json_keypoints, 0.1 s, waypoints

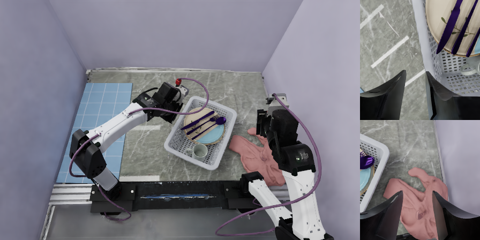R 194 -336 317, 85 -23 -47, -13 -96 25, 46. L 300 38 201, 49 -36 -80, -62 -78 -3, 30. Camera -175 24 970, 50 -3 -86, -2 -100 2
{"right": {"points": [92.0, -308.5, 373.1, 198.6, -304.9, 309.0, 190.3, -367.9, 325.4]}, "left": {"points": [241.6, 80.5, 296.4, 284.3, 17.9, 200.1, 315.5, 57.1, 201.5]}}

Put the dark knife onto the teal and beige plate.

{"right": {"points": [92.7, -308.5, 374.0, 198.8, -305.0, 309.1, 190.5, -368.1, 325.7]}, "left": {"points": [234.2, 111.3, 310.7, 287.2, 50.9, 218.0, 314.3, 94.1, 219.4]}}
